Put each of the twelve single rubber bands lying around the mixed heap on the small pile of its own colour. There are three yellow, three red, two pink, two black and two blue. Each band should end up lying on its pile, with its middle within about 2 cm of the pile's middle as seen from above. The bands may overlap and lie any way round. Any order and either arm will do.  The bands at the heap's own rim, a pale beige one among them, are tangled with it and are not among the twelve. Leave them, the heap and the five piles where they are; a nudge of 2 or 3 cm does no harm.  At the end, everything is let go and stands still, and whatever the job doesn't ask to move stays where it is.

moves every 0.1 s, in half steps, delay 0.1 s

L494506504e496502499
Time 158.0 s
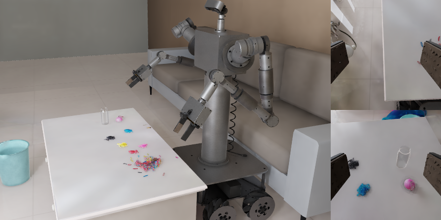C520 R437651792425560472467504594078e577630842 L514652588446582481466499594078e624645621

L479522511505500498500e484504492
L460542528511502493500e466510483
L442558543514504490500e449512477
L431572556516504487500e435512474
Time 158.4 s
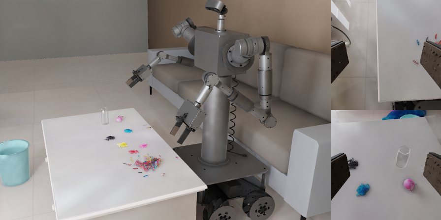C520 R437651792425560472467504594078e577630841 L509659593449585486466495594078e619646620

L424582564517502483500e425512473
L422588567516500480500e415508471
L424590568515498478500e407504468
L428588563513496475500e402498471
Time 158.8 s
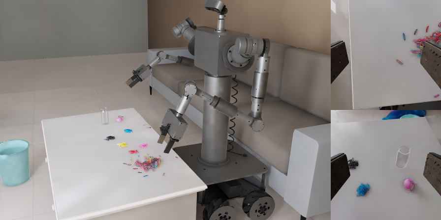C520 R437651792425560472467504594078e577630841 L494678607461592497465488593078e604648614

L433582555511494474500e397494473
L441574545507492475500e398488476
L450564533503490474500e402482477
L456554520501486475500e407478481
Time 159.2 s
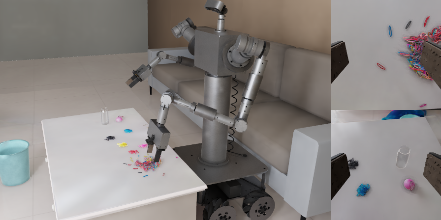C520 R437651792425560472467504594078e577630841 L482696619481598503458489590078e584647609

L460542511499486478500e416476484
L467532503498486482500e429476489
L474522497497486486500e443478492
L481512495497490490500e458482493
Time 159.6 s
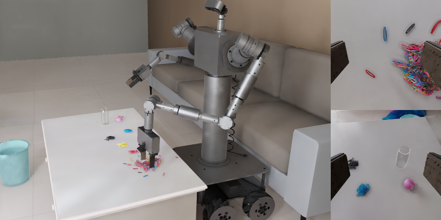C520 R437651792425560472467504594078e577630841 L476705622496600501448498585078e568643607

L488504493499494496500e476490496
L493500495e491496497
hold
L497498497
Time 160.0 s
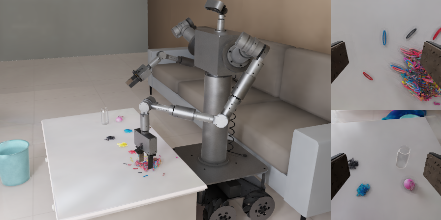C520 R437651792425560472467504594078e577630841 L475707622500600500445500583078e563641606

L497498497
L497498497
L499500497
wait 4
L500512500500500500460
L500524500500502500460
L500528500501502498460
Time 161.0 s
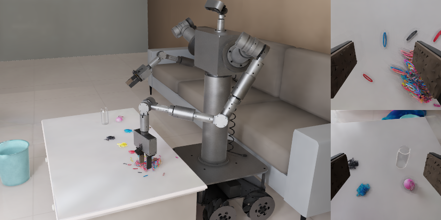C520 R437651792425560472467504594078e577630841 L474708621500600500445500583051e563641606

L498526499499500497475
L498526499500500500489
L499524502
L502518501
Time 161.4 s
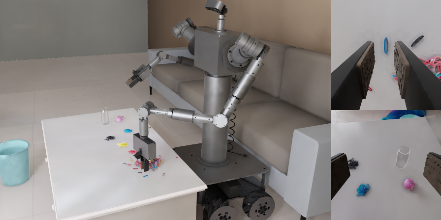C520 R437651792425560472467504594078e577630841 L473713620500600499445500583020e563641606

L500516500
L500518500
L500516500
L500510500
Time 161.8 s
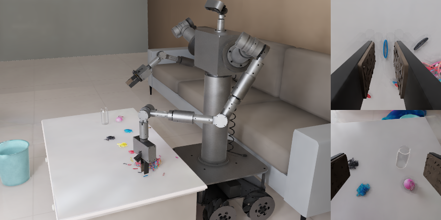C520 R437651792425560472467504594078e577630841 L473717620500600500445500583019e563641607

L500510500
L500512500
L500512500
L500512500
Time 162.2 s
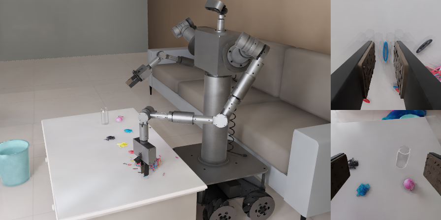C520 R437651792425560472467504594078e577630841 L473719620500600500445500583019e563641607

L500510500
L502508501
L502508501
L500508500
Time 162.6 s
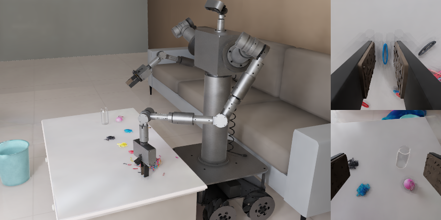C520 R437651792425560472467504594078e577630841 L473721620500600500445500583019e563641607

L500506500
L502504501
L504504499
L504504499
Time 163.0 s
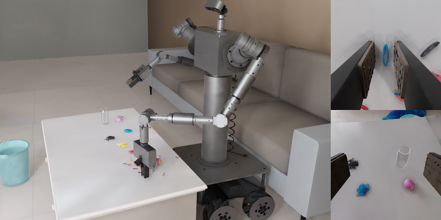C520 R437651792425560472467504594078e577630841 L474722620500600500445500583019e563641607

L504504499
L503504499
L502504501
L504504501
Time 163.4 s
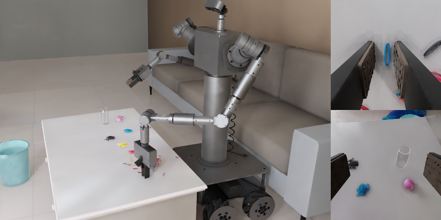C520 R437651792425560472467504594078e577630841 L474723620500600499445500583019e564641607

L504504499
L503504499
L504504501
L506504502
L506506500
L506506500
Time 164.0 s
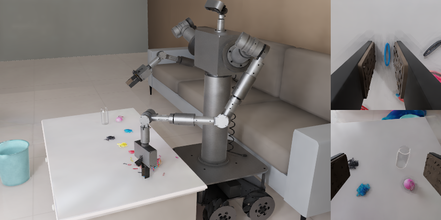C520 R437651792425560472467504594078e577630841 L474723620499600499445500583019e564642607

L504506499
L504504499
L504504501
L504504501
L504504501
L504504499
L504504499
L504504501
L504504501
L504504499
L504504501
L504504501
L504504501
L504504499
L496498501
L489490500
L492494499500500500486
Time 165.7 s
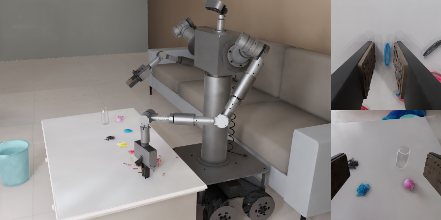C520 R437651792425560472467504594078e577630841 L474723620499600499445500583018e564642607

L498498499500500500486
hold
hold
hold
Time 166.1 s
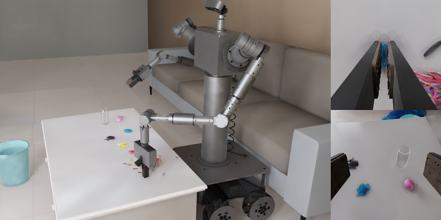C520 R437651792425560472467504594078e577630841 L474723620500600499445501584005e564641607

hold
L500492500500500500505
L500482500
L500478500
L500478500
L500478500
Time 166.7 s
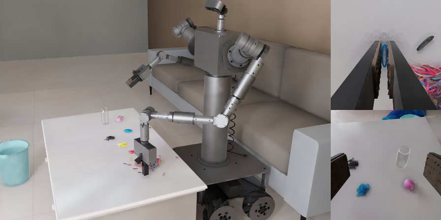C520 R437651792425560472467504594078e577630841 L474719621500600500446500584005e564641607

L500478500
L498478499
L498480499
L500488500
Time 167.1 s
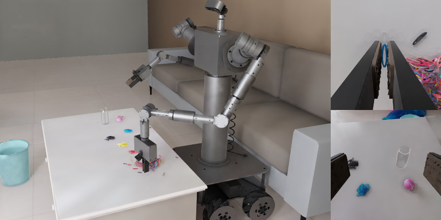C520 R437651792425560472467504594078e577630841 L474715621500600500445500584005e564641607

L500496500
hold
hold
L497502531500512500500e494500511
L498508610500544500500e481500534
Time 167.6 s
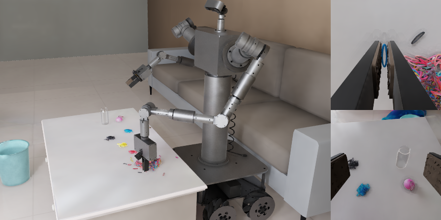C520 R437651792425560472467504594078e577630841 L474714622500600499446500584005e563641608

L505510698502578501500e470498564
L518506754503600503500e465494583
L536500758502604505500e468492588
L545496716501590504500e474490578
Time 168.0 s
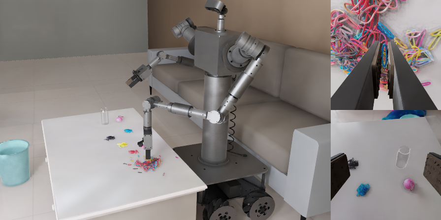C520 R437651792425560472467504594078e577630841 L477716662499600501503499600005e558640619

L534494636499558504500e483492551
L514496556499524502500e494496523
L501500509
hold
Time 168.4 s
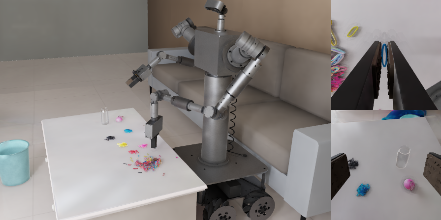C520 R437651792425560472467504594078e577630841 L482715687498600502538499593005e555639629

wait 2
L500508500
L500516500
L500512500
L500512500
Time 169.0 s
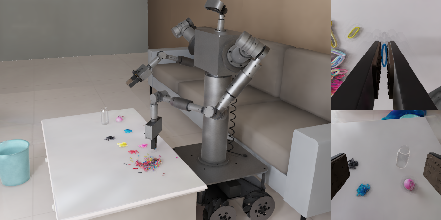C520 R437651792425560472467504594078e577630841 L482717687498600501537500593005e554639629

L502514501e491496488
L500512500e488494485
L498512499
L498512499
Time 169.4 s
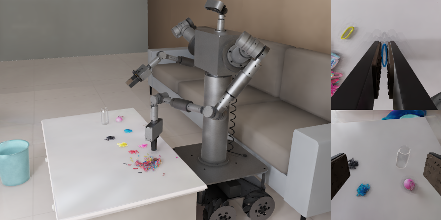C520 R437651792425560472467504594078e577630841 L482719687498600502538499592005e554639628

L500510500
L500508500
L502508501
L502508501e491494488
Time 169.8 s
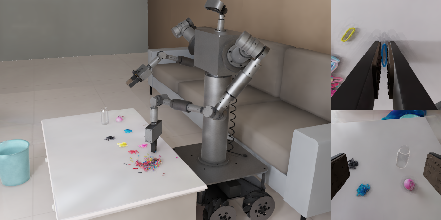C520 R437651792425560472467504594078e577630841 L482721686498600501538500593005e553638628

L500506500e490494488
L498502499500500500514
L498500499500500500513
L498500499500500500505
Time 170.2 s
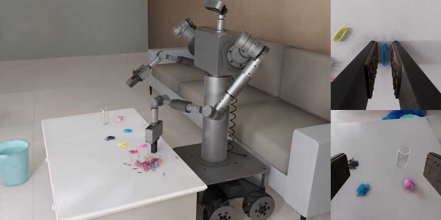C520 R437651792425560472467504594078e577630841 L483722687498600502538499593016e552638627

L500500500
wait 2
L500492500
L500486500
L500482500
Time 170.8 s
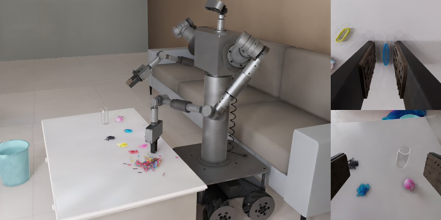C520 R437651792425560472467504594078e577630841 L482721687498600502538499592018e552638627

L500482500
L500490500
hold
hold
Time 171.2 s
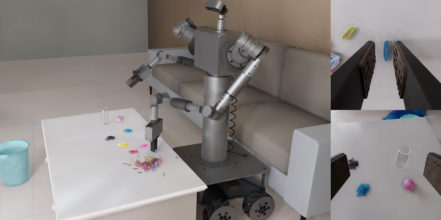C520 R437651792425560472467504594078e577630841 L482719687498600502538499592018e552638626

hold
L513502494500506500500e513506492
L548504475498520499500e544522473
L590504452498538499500e581536453
L621500436497548497500e613540441
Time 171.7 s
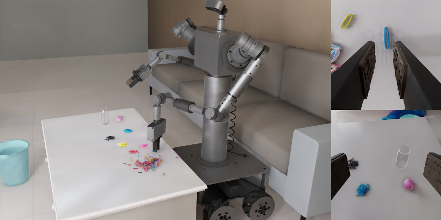C520 R437651792425560472467504594078e577630841 L488718684497600502548500587018e558640622

L633494431497546497500e623534443
L620490444499538497500e613522454
L581492464499524497500e574512472
L533498484499510497500e529504491
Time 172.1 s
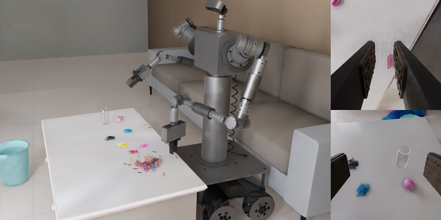C520 R437651792425560472467504594078e577630841 L512716672499600501573500569018e579646612

L508500496
hold
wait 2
L501510498
L501520498
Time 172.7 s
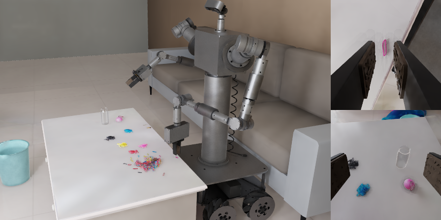C520 R437651792425560472467504594078e577630841 L515716670500600500575500566018e583646611

L501524496
L501522498
L501514498
L501510498
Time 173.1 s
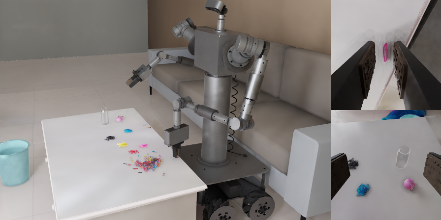C520 R437651792425560472467504594078e577630841 L514720670500600500575500566018e583647611

L500512500
L501512503
L500510500
L500502500
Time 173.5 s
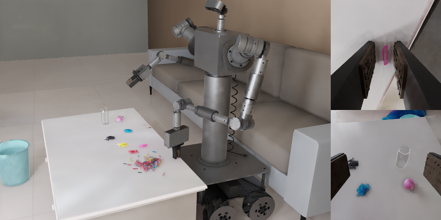C520 R437651792425560472467504594078e577630841 L515722670500600500575500566018e583647611

L500496500
L500498500500500500487
L499500502500500500487
hold
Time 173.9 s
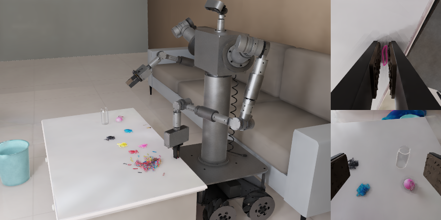C520 R437651792425560472467504594078e577630841 L514722670500600500575500566006e583647611

hold
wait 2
L500492500500500500506
L500482500
L500478500
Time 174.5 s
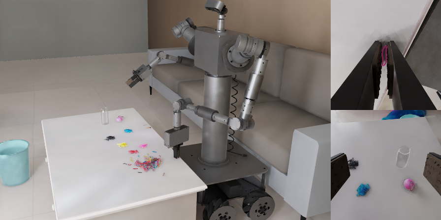C520 R437651792425560472467504594078e577630841 L515722670500600500575500566005e583647611

L500480500
L500480500
L500478500
L500488500
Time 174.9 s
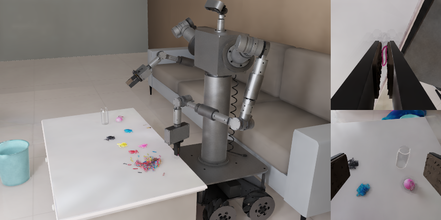C520 R437651792425560472467504594078e577630841 L515717671500600500575500566005e583647611

hold
hold
hold
L488500510502504501500e490500505
L454506532505514504500e462496516
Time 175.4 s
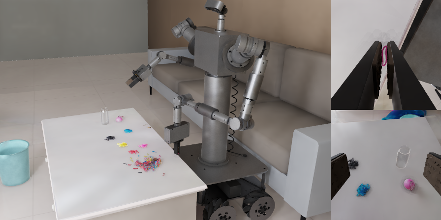C520 R437651792425560472467504594078e577630841 L515716670500600500575500566005e581646611

L414510560507530509500e427490531
L383506587508542513500e399480544
L364498604509546516500e385468558
L358488610508548518500e384458566
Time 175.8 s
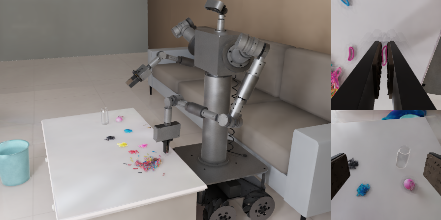C520 R437651792425560472467504594078e577630841 L496719683494600506589503546005e567643618

L366480606506546517500e393450567
L384474596505540517500e409450563
L411474574503532516500e435458551
L446482544503520510500e463474531
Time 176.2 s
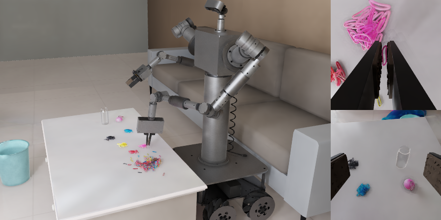C520 R437651792425560472467504594078e577630841 L471716703486598513598512517004e547635630

L479492518501506504500e485488512
L496496505
hold
hold
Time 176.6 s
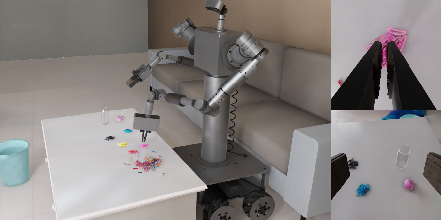C520 R437651792425560472467504594078e577630841 L466714708483597515598515511004e543632633

hold
L500508500
L500516500
L500520500
L502518501
